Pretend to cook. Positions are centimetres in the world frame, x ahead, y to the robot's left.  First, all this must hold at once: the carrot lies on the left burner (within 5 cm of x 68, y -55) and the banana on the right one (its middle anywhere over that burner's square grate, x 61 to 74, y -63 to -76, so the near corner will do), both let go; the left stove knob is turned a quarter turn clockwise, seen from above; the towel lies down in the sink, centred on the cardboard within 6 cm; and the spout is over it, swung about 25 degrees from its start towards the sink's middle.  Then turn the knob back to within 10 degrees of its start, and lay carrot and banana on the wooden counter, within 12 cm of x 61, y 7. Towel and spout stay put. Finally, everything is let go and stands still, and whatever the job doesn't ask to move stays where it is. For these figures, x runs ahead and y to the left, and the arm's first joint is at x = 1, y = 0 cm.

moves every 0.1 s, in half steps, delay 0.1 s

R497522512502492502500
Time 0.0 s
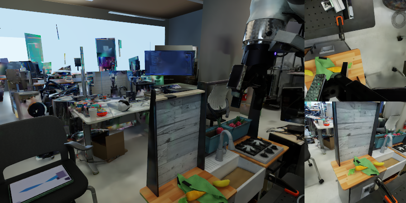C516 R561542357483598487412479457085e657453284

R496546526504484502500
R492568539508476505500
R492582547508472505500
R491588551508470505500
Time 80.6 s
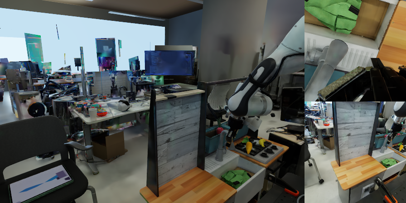C516 R602622458490599513436504423000e632480369

R508504549500518500500
R507510535500514500500
R505514531500512500500
R502514526500510498500
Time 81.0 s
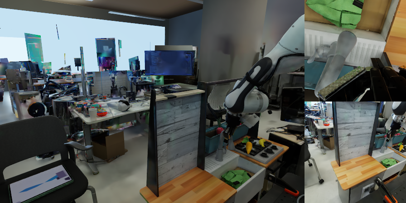C516 R602620464490598515430504428000e631481370

R502512526498510498500
R502512526498508498500
R504510528500508498500
R504510528500510498500
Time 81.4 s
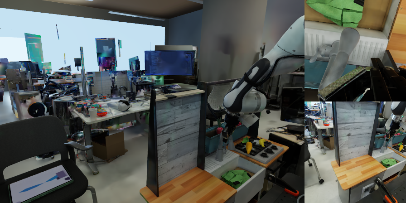C516 R602620467490598514429503430000e631483371

R504512520500508498500
R503512514500506498500
R503512510
R505510508
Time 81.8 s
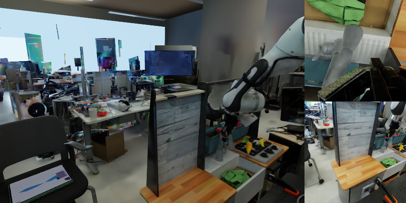C516 R602621469490598515428503431000e631484372

R505508507
R505508507
R504508504
R502506504
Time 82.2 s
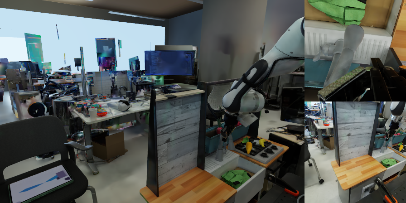C516 R602621470491598515427503432000e630485373

R502504502
hold
hold
hold
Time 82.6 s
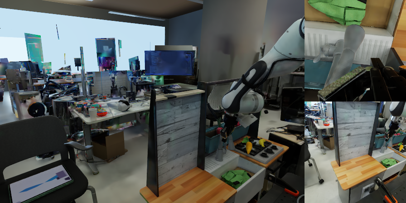C516 R603622470491598515426504433000e630486373

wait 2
R518498502
R536498505
R549498508
R555498509
R544498506
R536498505
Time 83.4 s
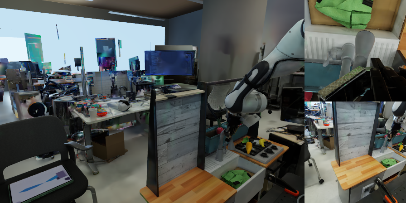C516 R609622472492599515425504434000e632486373

R528498504
R524498504
R518498504
R518498504
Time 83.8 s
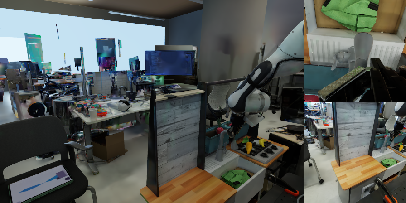C516 R613622472493599515425505434000e634486374

R516498503
R518498506
R518498506
R512500505
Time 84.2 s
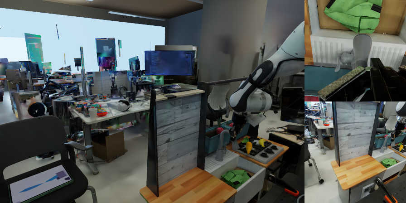C516 R616622473493599515425505434000e635486374

R506500503
hold
hold
hold
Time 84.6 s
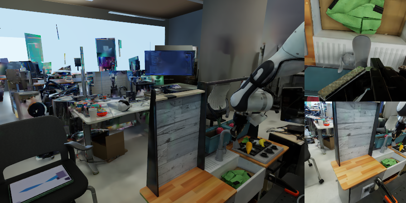C516 R618622473493599515425505434000e636486374

R506500474500502504500
R516500451497510506500
R531502426497520506500
R540498409499526506500
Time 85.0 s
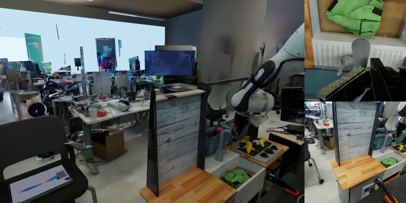C516 R619623471492599514424503435000e637485374

R549496418501536506500
R558494431501544506500
R567498464501550506514
R575504493502554504508
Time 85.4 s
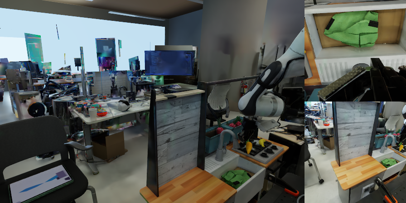C516 R626626463492599514415500448001e639482372

R579512517502556504505
R577518533502556502500
R574528547502554502508
R573534555502554502508
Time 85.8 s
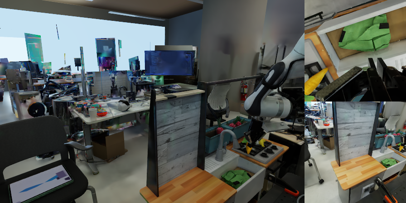C516 R638627464494599515404498472009e641483372

R571538558502554504507
R571540558500554504500
R571538558500554504509
R571538560500554504508
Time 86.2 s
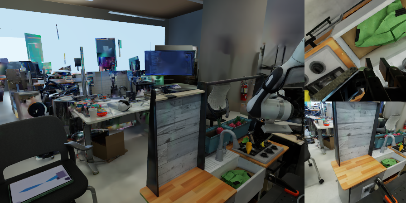C516 R650631471497599516400497497017e642490377

R571538562500552502508
R571538562500552502500
R571538562500552502508
R573538565500554502508
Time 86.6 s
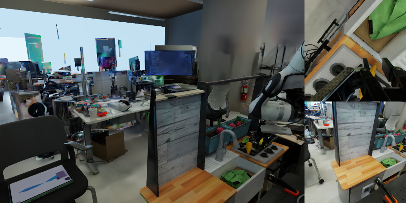C516 R660636478499599516402496519025e644498380

R573538565500554502506
R572538567500554502500
R570544566502554502511
R567548564502554502511
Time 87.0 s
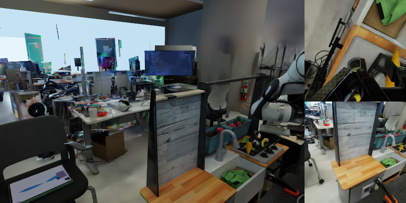C516 R671640485502599514410495544033e645508384

R546540550502540502508
R536544545502530502500
R531544541502522502500
R525536534502518502500
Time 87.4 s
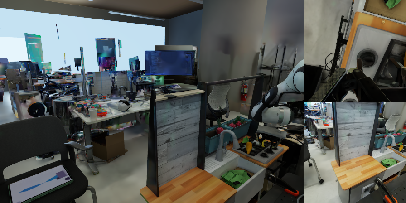C516 R678646491504599513421495561044e647520386

R522536528504512500500
R518534524504508500500
R514530521502506500500
R512526519502506500500
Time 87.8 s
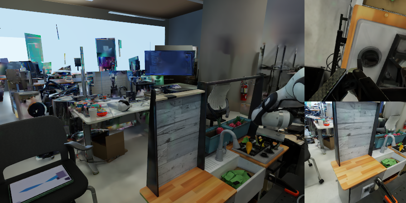C516 R681652494504599513424494565044e649530387

R513520517502506500500
R513518515502506500500
R511516513502506500500
R511518511502506500500
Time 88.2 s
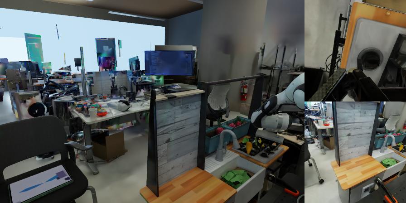C516 R681656495504599513424494565044e650535387

R511516511502506500500
R511512509502506500500
R511506509
R511500507
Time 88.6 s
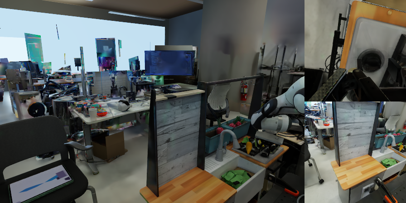C516 R681658496504599513424494565044e651538386

R509498507
R510496505
R510498505
R508498503
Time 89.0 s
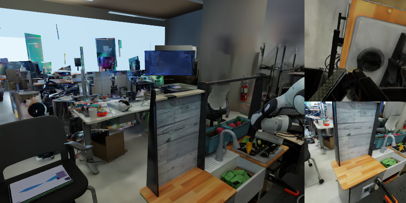C516 R682658496504599514425494566044e651539386

R506500503
R502502500500502500460
R500502500500500500460
R500500500500500500460
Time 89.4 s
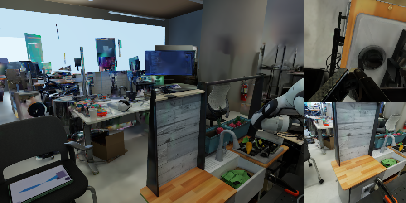C516 R683658497504599514426494567036e651540386

R500500500500500500469
R498500502500500500473
R498500502500500500473
R498500502500500500473
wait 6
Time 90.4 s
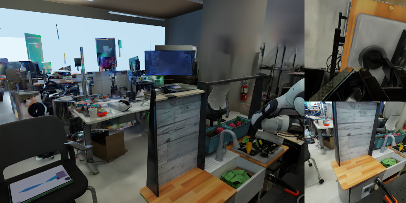C516 R683658497504599513426494567027e651540386

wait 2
R498500502500466496490
R498500502499434490490
R498500502499396486490
R498500502497374484490
R498500502498360482490
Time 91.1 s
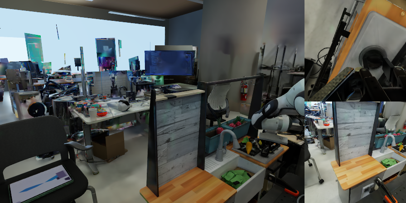C516 R683658497505599513412498547027e651540386

R498500502498354482490
R498500500500356480490
R498500500500358480490
R498500500500382482490
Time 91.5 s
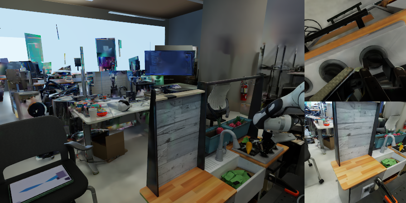C516 R683658497502599514402505480027e655540386

R498500500501402484490
R500500500501430488490
R500500500503450492490
R500502500503468494490
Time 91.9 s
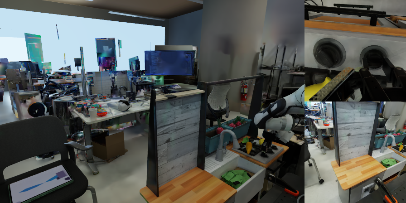C516 R683658497501599514424510435027e657540385

R500502500503478494490
R500502500503484494490
R500502500503486494490
R500502500502488496517
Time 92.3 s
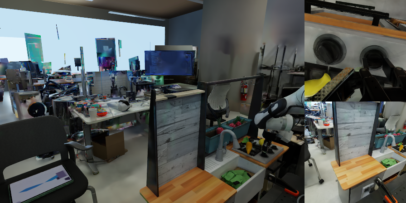C516 R683658497501599514431510429027e658540385

R500502500502488496517
R500502500502490496517
R500500502502490496511
R498500500502492498500
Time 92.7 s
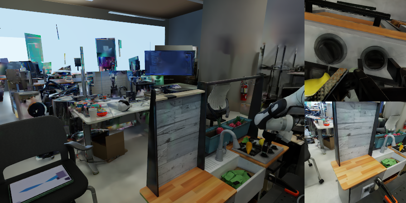C516 R683658497502599514432511427042e658540385

R496498498
R496498496
R498496496
R498494496
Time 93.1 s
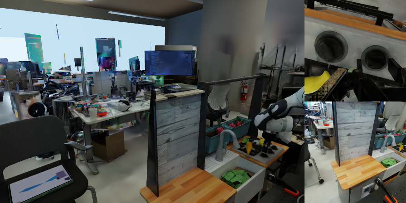C516 R683659497502599515435513425044e658540385

R498494496
R498494498
R498494498
R500496498
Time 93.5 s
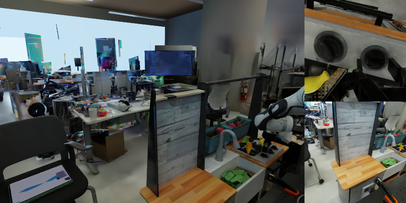C516 R683659497502599515435513425044e658539385

hold
hold
hold
hold
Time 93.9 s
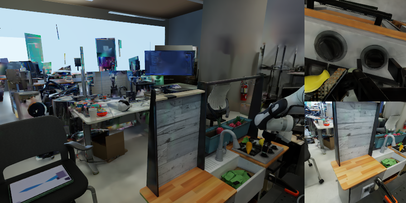C516 R683658497502599515435513425044e658539385

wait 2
R500474498
R500450496
R502426500
R506410503
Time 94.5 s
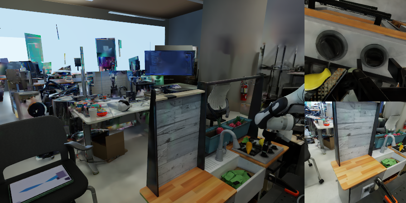C516 R683655497502599515435513425044e659536385

R510420505506510505500
R512440505509518509500
R510464505517528514500
R507482507524536518500
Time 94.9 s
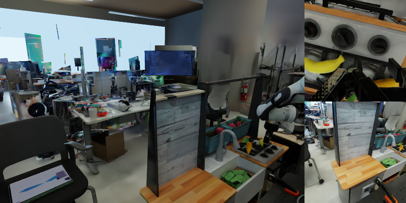C516 R684644499502598518434514427044e659527385

R505492508528542521500
R505494508528544521500
R505494512528544523507
R507490515528544523507
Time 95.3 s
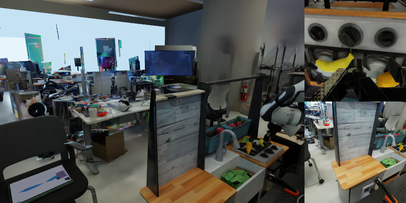C516 R687642502498595533419518444045e663522384

R510490519528544523512
R514492519528544521507
R516494522528544521500
R518498524528544521500
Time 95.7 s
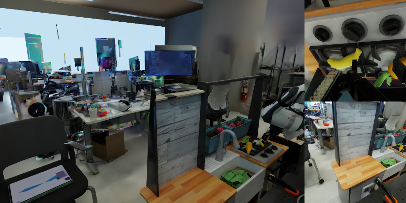C516 R688640505497588547408516464058e666522383

R515504517521534516500
R517510518519532516500
R517512518519530514500
R518512520521532514500
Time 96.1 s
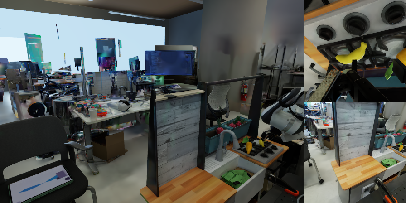C516 R689638507499583555403513478058e668523382

R517514516515524511500
R519514516515526511500
R522512520517528512500
R522510522517526512500
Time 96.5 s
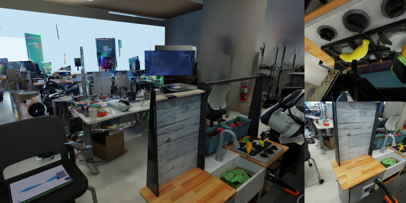C516 R690638508501579561401509489058e670525382

R521514518513520509500
R521516514507514507500
R521514512506510505500
R519512512504510502500
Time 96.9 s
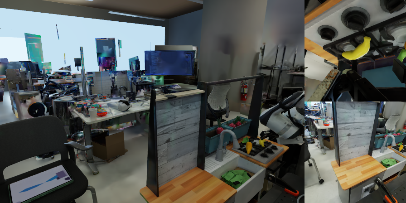C516 R690638510502576565400506496058e671528382

R515512511504508502500
R513512511504508500500
R509506511504504500500
R505500510
